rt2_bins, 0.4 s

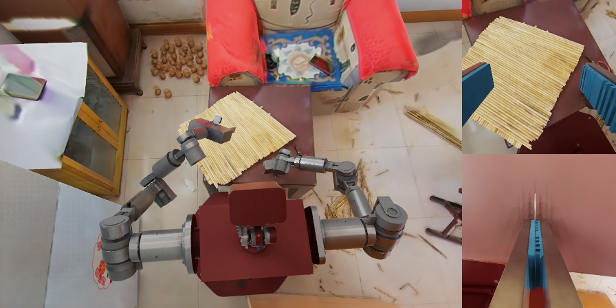R 340 -188 26, -1 0 -100, 8 -100 0, 0. L 459 59 376, 46 -42 -78, -49 -85 17, 73. Camera -20 50 1416, 33 -1 -95, -6 -100 -1

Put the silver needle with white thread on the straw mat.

0 127 131 133 128 128 128 255 128 128 128 128 128 128 0
